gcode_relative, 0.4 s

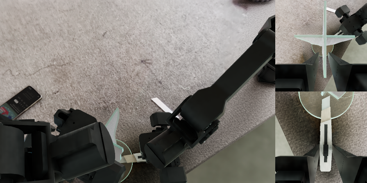R -48 32 18, 14 29 -95, 92 -38 2, 24. L -14 191 190, 23 -36 -91, -84 -53 -1, 21. Camera -185 172 664, 46 -26 -85, -49 -87 0

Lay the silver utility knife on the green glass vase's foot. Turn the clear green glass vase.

T1 G91 G1 X1.0 Y-0.1 Z-0.5 A0.1 B0.1 C0.1 S40.4
T2 G91 G1 X0.0 Y0.0 Z0.0 A0.0 B0.0 C0.0 S21.1
